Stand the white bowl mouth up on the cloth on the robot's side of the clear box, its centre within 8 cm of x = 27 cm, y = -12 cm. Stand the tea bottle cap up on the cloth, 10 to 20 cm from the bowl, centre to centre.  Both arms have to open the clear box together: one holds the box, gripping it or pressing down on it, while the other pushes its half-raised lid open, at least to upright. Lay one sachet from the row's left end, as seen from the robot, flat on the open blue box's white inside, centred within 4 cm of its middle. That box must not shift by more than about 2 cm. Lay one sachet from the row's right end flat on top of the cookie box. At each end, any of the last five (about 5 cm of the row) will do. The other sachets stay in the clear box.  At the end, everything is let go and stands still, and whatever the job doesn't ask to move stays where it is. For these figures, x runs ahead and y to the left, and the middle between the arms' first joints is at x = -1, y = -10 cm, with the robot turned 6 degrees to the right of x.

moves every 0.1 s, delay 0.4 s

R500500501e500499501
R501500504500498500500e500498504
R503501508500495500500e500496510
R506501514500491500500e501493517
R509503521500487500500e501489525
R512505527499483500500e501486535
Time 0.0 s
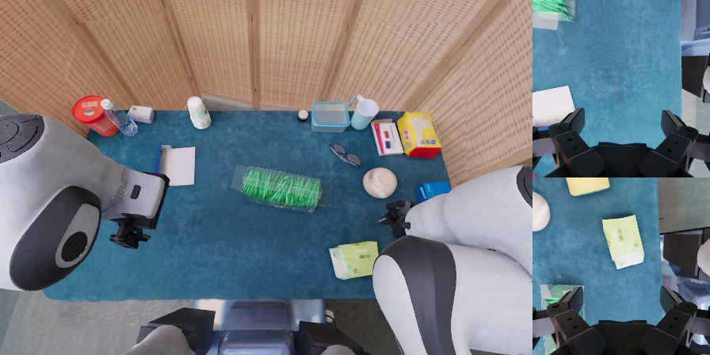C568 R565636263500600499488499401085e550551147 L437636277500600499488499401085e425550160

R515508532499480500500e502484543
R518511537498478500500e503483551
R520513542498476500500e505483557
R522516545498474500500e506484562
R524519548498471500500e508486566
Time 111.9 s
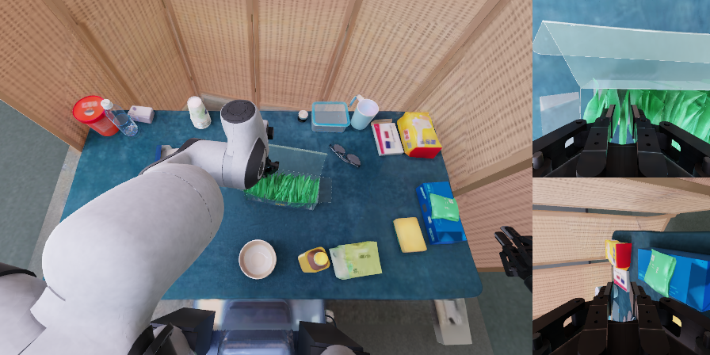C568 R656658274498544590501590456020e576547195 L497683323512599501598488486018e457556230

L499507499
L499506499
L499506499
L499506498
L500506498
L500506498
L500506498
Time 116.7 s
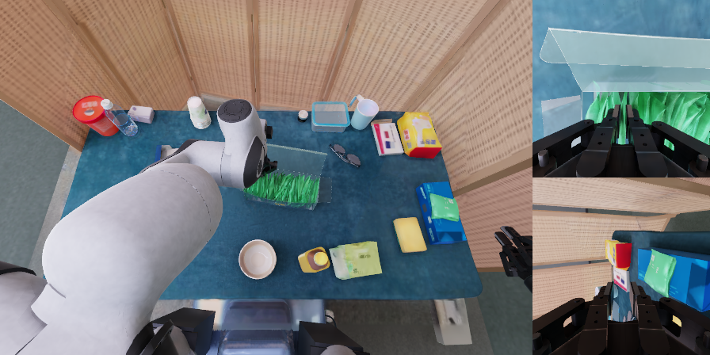C568 R656658274498544590501590456020e576547195 L496683325514599501598486485006e457556230

L495462493
L495462493
L495463492498498501494
L495463492498498501494
L495463492498498501494
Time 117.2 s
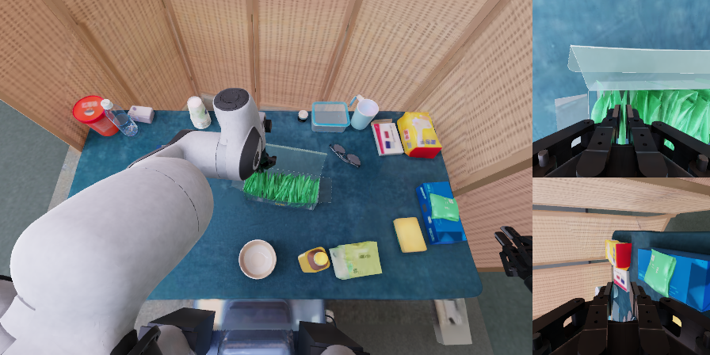C568 R656658274498544590501590456020e576547195 L495676325514599499598486483006e455555229

L495462492498498501494
L494461492498498501494
L493459492498498502494
L493457493498498502494
L493461493498498502494
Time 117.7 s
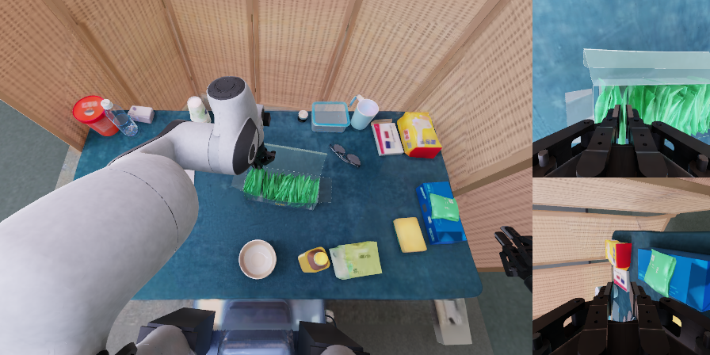C568 R656658274498544590501590456020e576547195 L494670325515599499597485483006e452552226

L494466493498498501494
L494474492498498501494
L494480492498498502494
L495483492498498502494
L495484492498498502494
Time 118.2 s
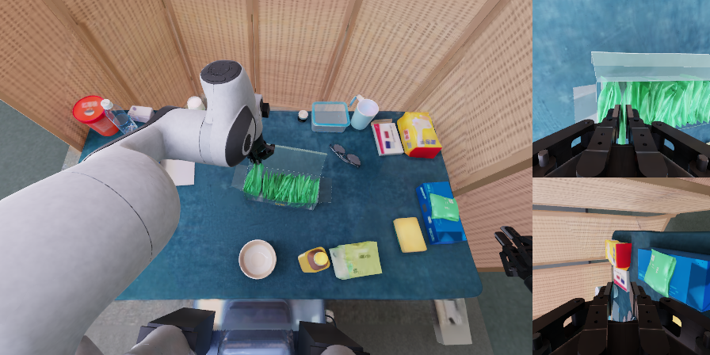C568 R656658274498544590501590456020e576547195 L494660326515599499597485483006e448550223

L495484492498498502494
L495484492498498502494
L496485494
L498489496
L499494497
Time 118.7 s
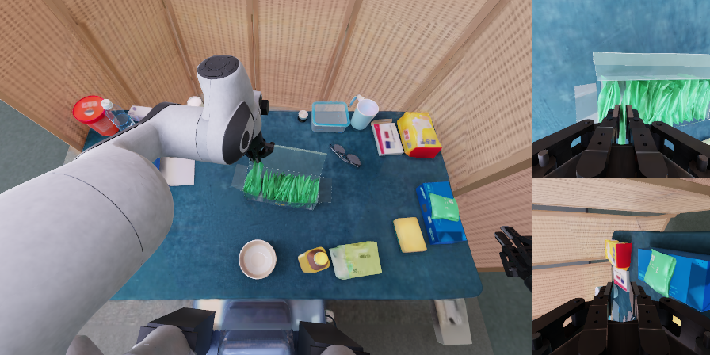C568 R656658274498544590501590456020e576547195 L493658325515599499597485483006e447550222

hold
L500503500
L500504500
L500504500
L500504500
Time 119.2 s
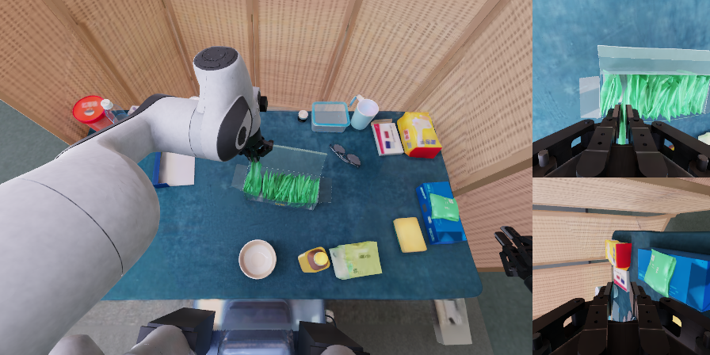C568 R656658274498544590501590456020e576547195 L492653324514599498598486485006e445548220

L500504501
L500503501
L500503502
L500502502
L500501502
hold
L500500502
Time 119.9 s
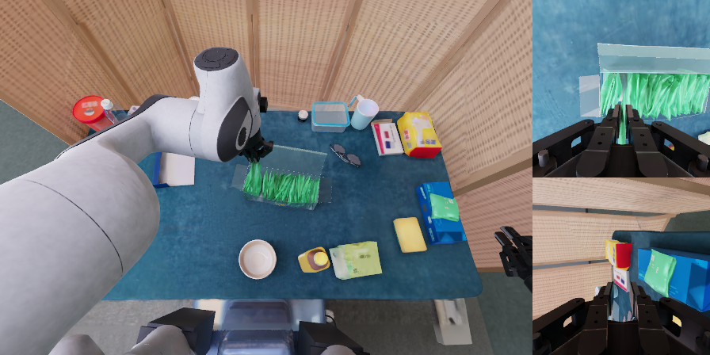C568 R656658274498544590501590456020e576547195 L492654323514599497598486485006e445548220

L500499502
L495497504
L489495506501500501494
L476493511500499503494
L464491514500499506494
L470492512500499505494
L467496512499498509494
L465502512498497512494
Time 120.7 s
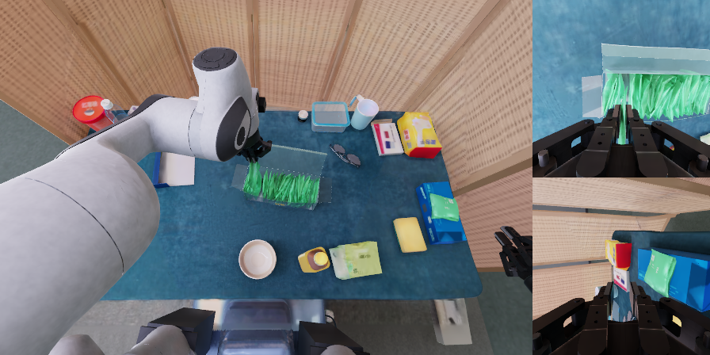C568 R656658274498544590501590456020e576547195 L490654324513599497598487486006e445548220

L469503510498497512494
L468511512498495516494
L466518514497493519494
L473517512497494517494
L471521514498493519494
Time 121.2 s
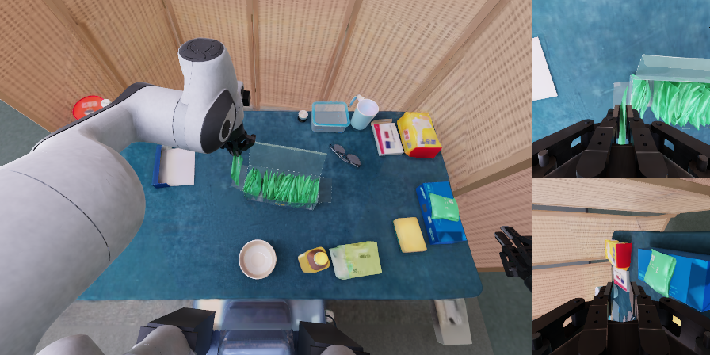C568 R656658274498544590501590456020e576547195 L478653329504600499599496488006e444549221

L469523515498493522494
L474518512498494519494
L472519514498493520494
L469520515498492522494
L473516513499493519494
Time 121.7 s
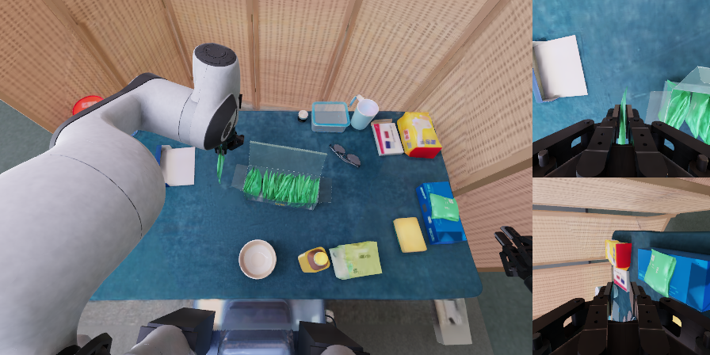C568 R656658274498544590501590456020e576547195 L466660332484599498599516494006e449552226

L470519515499493521494e524526525
L468521515499492523494e525531528
L473516513498493519494
L471520515498493519494
L467522516498492520494
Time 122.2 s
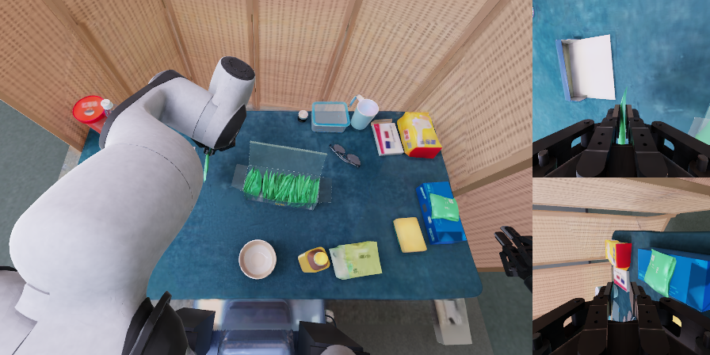C568 R656658274498544590501590456020e576547195 L456667336464593495593536500006e457557232

L469519515499493519494
L466522516499493520494
L464523517499493520494
L465522517499493519494
L468522516499493517494
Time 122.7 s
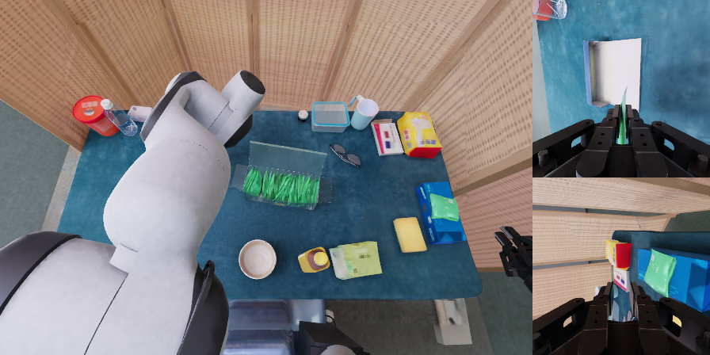C568 R656658274498544590501590456020e576547195 L446674339444583491583556505006e464566240

L473520514499494515494
L478517512499495512494
L482513510499496510494
L487509508499497508494
L490507505499497506494
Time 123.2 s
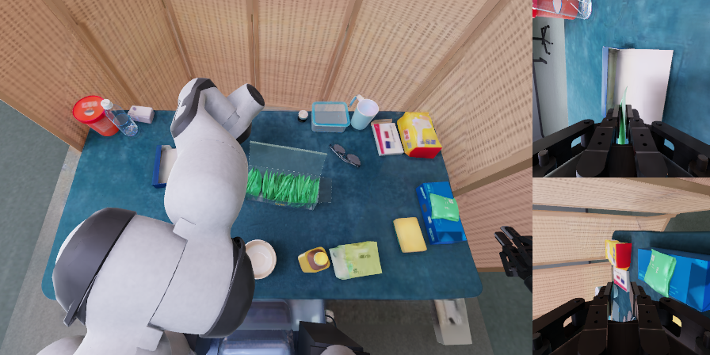C568 R656658274498544590501590456020e576547195 L433684344428568486567573510006e471580249

L493507504500497505494
L494507502500497504494
L494508501499497504494
L494507501499497503494
L495507500499498503494
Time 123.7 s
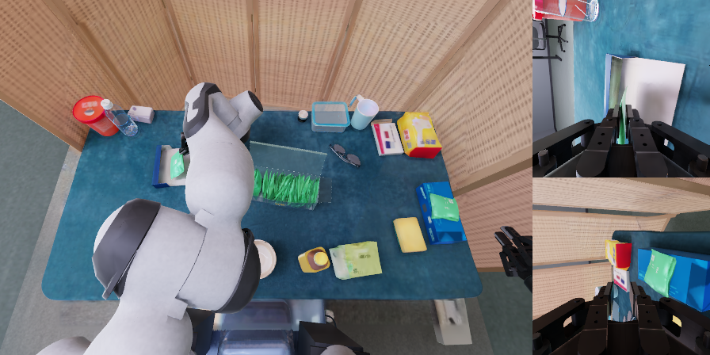C568 R656658274498544590501590456020e576547195 L428689347423562485561579511006e473588253

L496507500499498502494
L497505499
L497504500
L498503500
L498503500
